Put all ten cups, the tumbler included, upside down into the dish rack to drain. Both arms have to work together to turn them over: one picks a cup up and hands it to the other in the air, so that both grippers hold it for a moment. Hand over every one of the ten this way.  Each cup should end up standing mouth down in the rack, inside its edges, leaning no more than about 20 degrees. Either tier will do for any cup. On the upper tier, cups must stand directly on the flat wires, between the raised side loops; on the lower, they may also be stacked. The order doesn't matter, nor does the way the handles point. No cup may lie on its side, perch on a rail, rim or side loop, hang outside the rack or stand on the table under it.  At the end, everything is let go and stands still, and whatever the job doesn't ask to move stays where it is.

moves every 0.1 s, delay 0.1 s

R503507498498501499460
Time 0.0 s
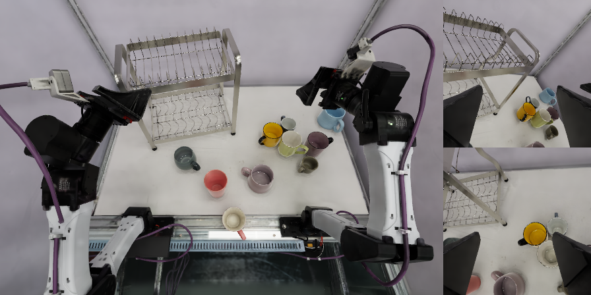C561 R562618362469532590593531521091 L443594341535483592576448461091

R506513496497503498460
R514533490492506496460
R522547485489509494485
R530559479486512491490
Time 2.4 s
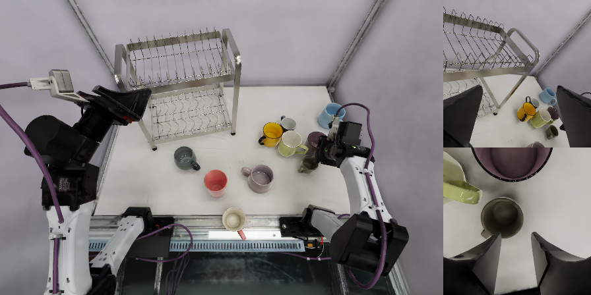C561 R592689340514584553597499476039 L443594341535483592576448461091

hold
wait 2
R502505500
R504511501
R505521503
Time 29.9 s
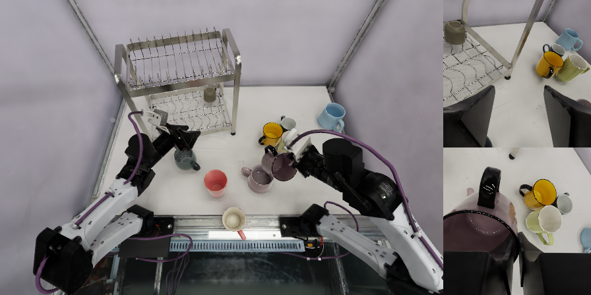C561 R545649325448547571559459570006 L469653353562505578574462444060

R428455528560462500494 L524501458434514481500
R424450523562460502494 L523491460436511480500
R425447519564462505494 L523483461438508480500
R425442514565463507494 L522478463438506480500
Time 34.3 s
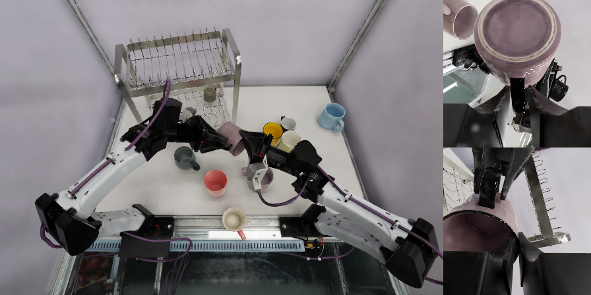C561 R508638338408490539519404522006 L497642333584547525536415540019

L501501505500498499484
L501501504502499500488
L501501504503499500488
L501501504503499500488
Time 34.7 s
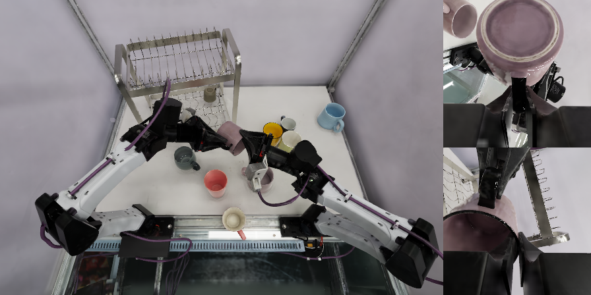C561 R508638338409490539520404521006 L497642333584547525534416542013

L500501504
L500501503
hold
hold
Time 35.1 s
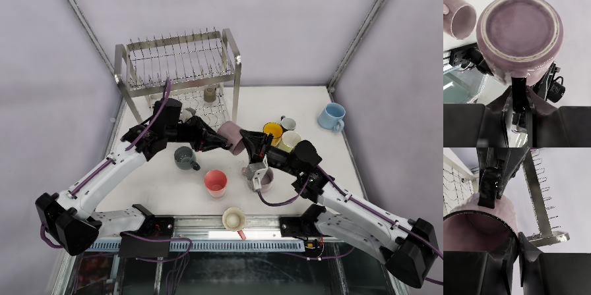C561 R508638338409490540520404521006 L497642333585547526534416542013

hold
hold
R499500500499500500524
R499500500499500500524
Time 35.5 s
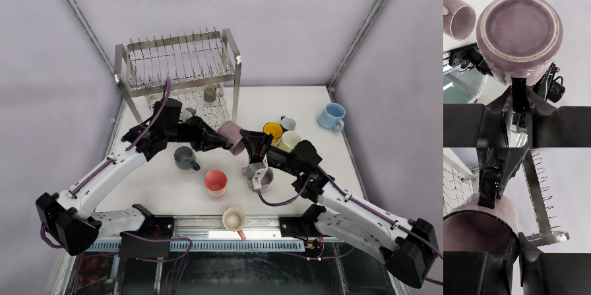C561 R509638338409490540520404521007 L497642333585546526534415541013

R500500500499500500522
R499503501 L501495497
R499503501 L501494497
R499503501 L501494497
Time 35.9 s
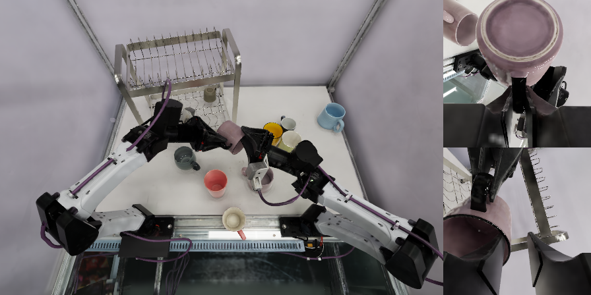C561 R509637338409489540521405521029 L497644334583548529535415540013

R499503501 L501494497
R502503498 L501494497
R504503496 L501495497
R516503485 L501495497
R527504475 L501495497
R534509473494502499508 L496498500505501501490
R535516477488503498508 L491502503512499504490
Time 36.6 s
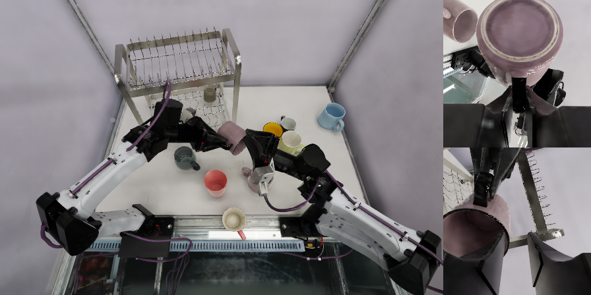C561 R514634333409486539523405520030 L497643334584547527534415541013

R525535501469507497506 L480509507526498509490
R515554522453511495500 L471515510538497514490
R510558536442515497500 L462521513548495519490
R511552539439519500500 L460522518553494522490
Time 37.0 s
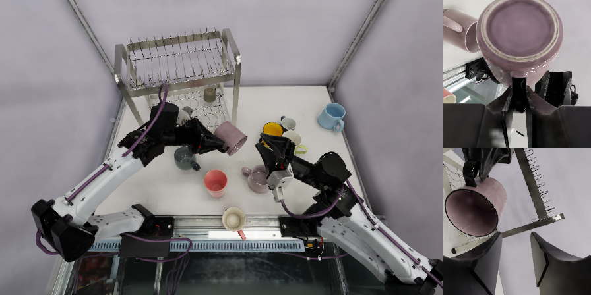C561 R522637331412495547526413541037 L492647332580547537543412519013

R515549540439524504500 L458522525556491525490
R517548538440527505500 L457521528557489528490
R518546535443531507500 L456519530556487530490
R519544534445534508500 L455516531555485532490
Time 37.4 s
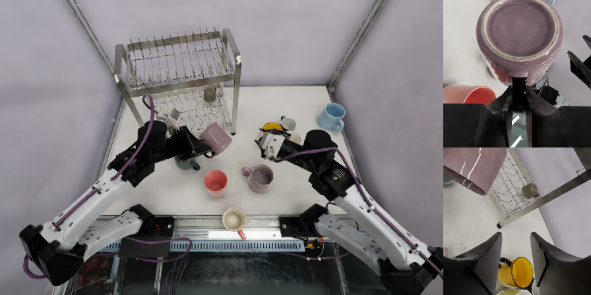C561 R524646342422520559539442571037 L481655335569543559560421487013

R520543533447537509500 L454514531553483534490
R521542532449540509500 L451512532552480535490
R522539531453543508500 L449510532548476536490
R522539530455545508500 L447506532545473535490
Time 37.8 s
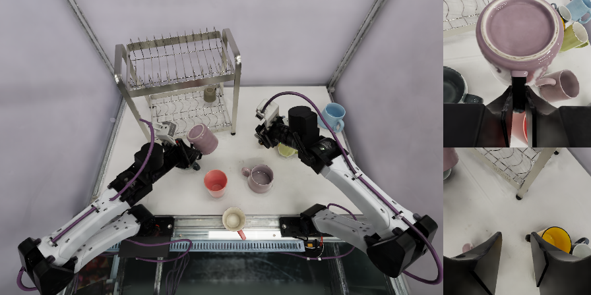C561 R527656354440547565567483573037 L470665338552531580582456464013

R523539530458547506500 L455498528537475528490
R524539530460550505500 L461491524530478521490
R525539529463552504500 L471483518522483511490
R526539528465554502500 L480480513516487505490
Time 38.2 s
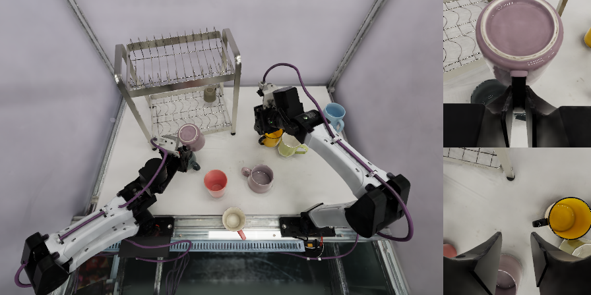C561 R530666367467572562593514534037 L459671344531516594595495470013

R528539527468556500500 L487484508511491501490
R528538527470558497500 L490490506507493500490
R529538524474558494500 L491494504505494500490
R530537522476557492500 L492496504504495500490
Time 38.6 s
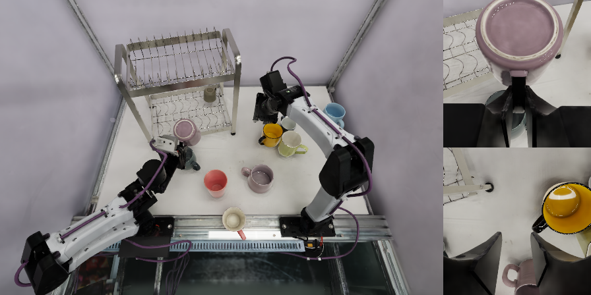C561 R532675381494587550596519479037 L458667346527510596596498473013

R530531511480548491500 L493498503503496500490
R529525503484538490500 L495499502502497500490
R526516491488525491500 L497499501
R522508487491515492500
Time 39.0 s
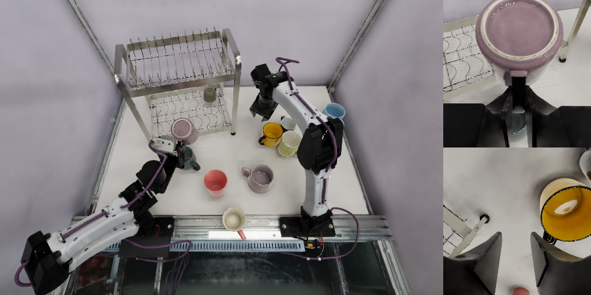C561 R535682388513592536581511443037 L456667346523507597597500477013

R519505487493508493500
R517505489494505493500
R516506491495503493500
R516506492495503493500
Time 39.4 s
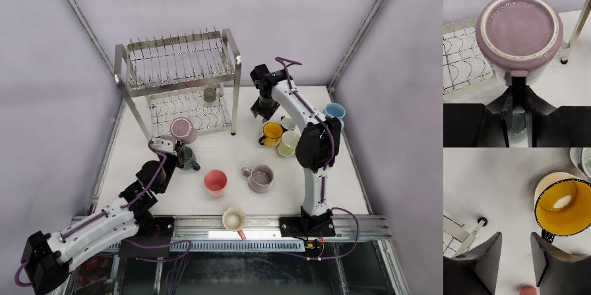C561 R536682387516593534578509438037 L456666346523507597597499477013

R514506493496502494500
R510505495496501496500
R505504497498500497500
R501503498
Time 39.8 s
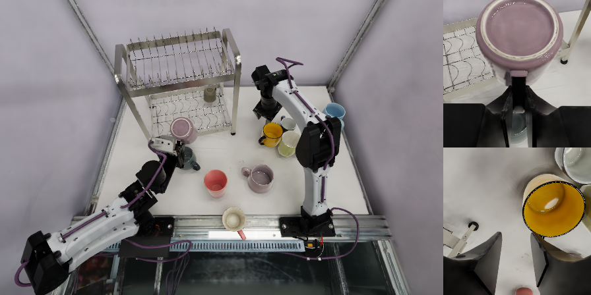C561 R539683385521593530577503436037 L456666346523507597597499477013

hold
hold
R498500500
R498500500
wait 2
R501505500 L500502506
R503510499499499500500 L499503512
R505522500 L500506525
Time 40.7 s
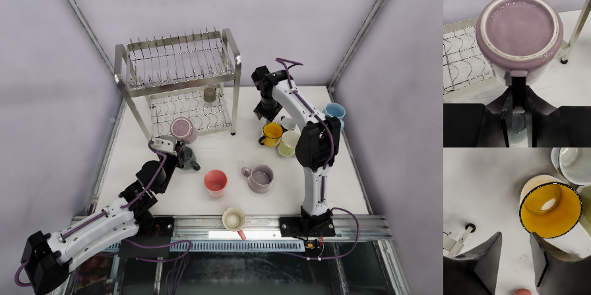C561 R540685385522593529577502436037 L455667347523507597597500477013

R506529501 L499505537
R506526503 L503500534502503497490
R505522507 L506491536505505495490
R504518511504499501500 L509480539509506494490
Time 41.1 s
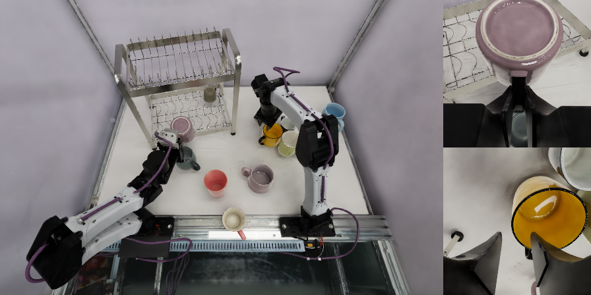C561 R542693383524594526577498436037 L452677355518518597598503481013

R503517511503499501500 L510472541511506493490
R503515508 L508472547511504494490
R503512507 L509471548512505494490
R503512504 L508470546513505494490
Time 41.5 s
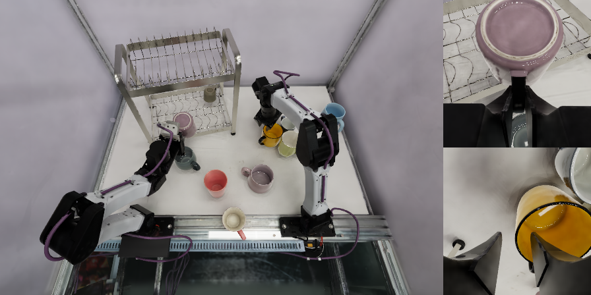C561 R542697386523593529577501436037 L452681366520520596598501480013

R503511501 L507473547511504495490
R503510500 L506475548510504496490
R503508500 L506475546510504496490
R503507500 L505478547508504497490
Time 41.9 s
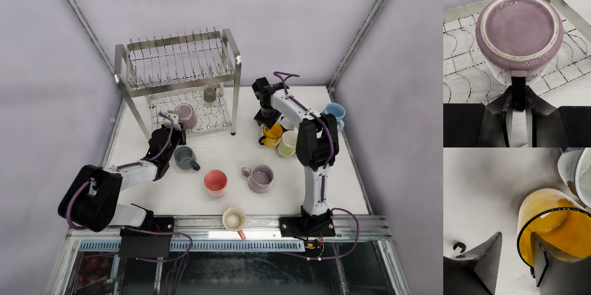C561 R542698387523593530577501437037 L452682380521520596598498479013

R503507499 L503483547506504498490
R503507499 L504483544505503499490
R503506499 L503487546504503499490
R501505499 L502491545502503500490
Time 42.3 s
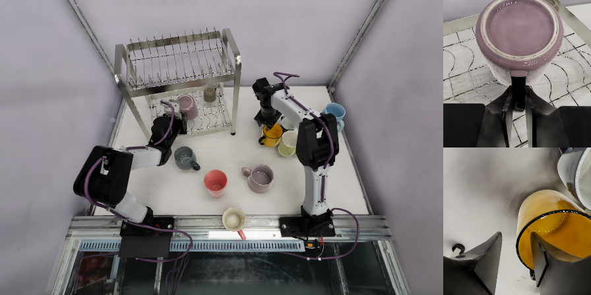C561 R543699387523593529577501437037 L451683391522520596598497478013

R500502500 L502495542501503500490
L500499543499503501490
L500501542498503501490
L500499537499503501490
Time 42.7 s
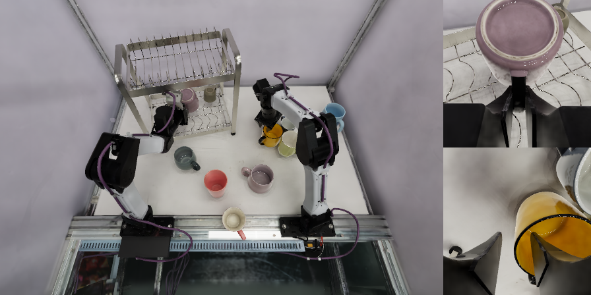C561 R543700387523593529578500437037 L451685404522522595597497478013

L500499534498503501490
L500499529497502502490
L501497526497502502490
L502499522492502503490
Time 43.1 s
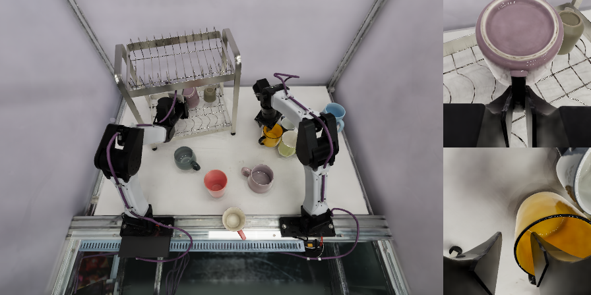C561 R543700387523593529578500437037 L451688414523527594597497477013

L501502517488502503490
L501504513487502504490
L500506509488502503490
L499510504489502503490
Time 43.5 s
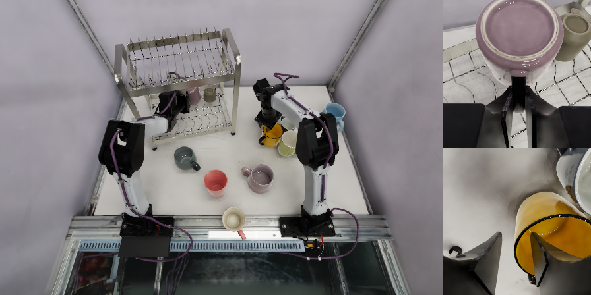C561 R543700387523593529578500437037 L451688418522536591597498477013

L499512503490502503490
L499508503492502502490
L500504504495502501490
L499505503496502501490
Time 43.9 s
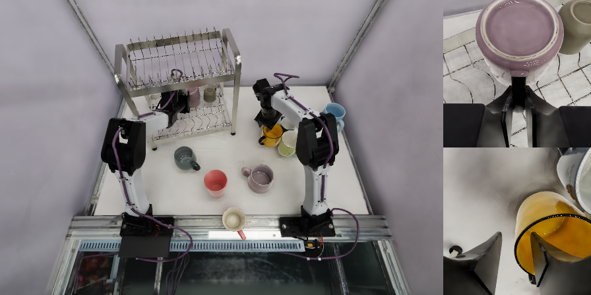C561 R543700387523593529578500437037 L451691419522545587597498477013

L499505502497502501490
L499505502
L499505501
L499505501
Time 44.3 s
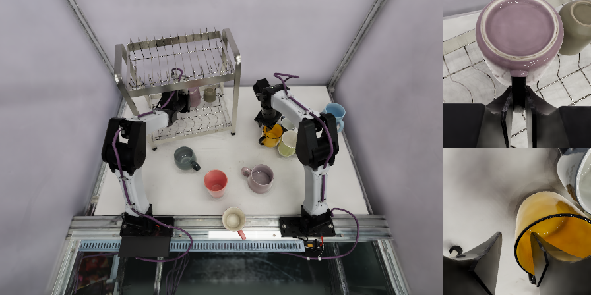C561 R543700387523593529578500437037 L451691419522545587597498476013

L499505501
L499505501
L499505500
L499505498
L499505498
